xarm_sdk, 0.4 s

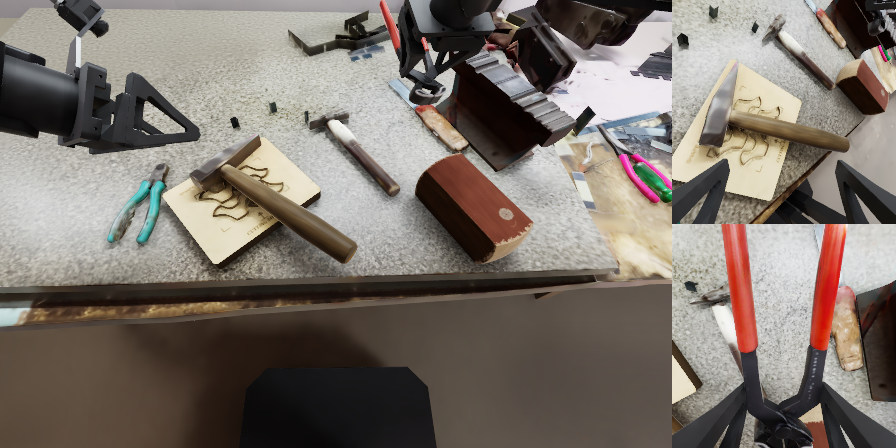R 643 -111 162, 24 11 -97, 21 -97 -6, 55. L 485 215 175, 33 -64 -69, -40 -76 51, 83. Base. Camera 215 29 431, 50 -2 -86, -1 -100 2
right.set_servo_cartesian([643.0, -111.4, 162.1, -176.3, -14.7, 11.4])
right.set_gripper_position(464)
left.set_servo_cartesian([484.9, 215.1, 174.7, 143.9, -30.8, -7.4])
left.set_gripper_position(705)
base.move(0.0, 0.0, 0.0)

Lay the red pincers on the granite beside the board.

right.set_servo_cartesian([594.2, -81.2, 167.9, -155.1, -28.4, 15.6])
right.set_gripper_position(376)
left.set_servo_cartesian([499.7, 155.4, 196.7, 124.6, -41.1, -3.7])
left.set_gripper_position(710)
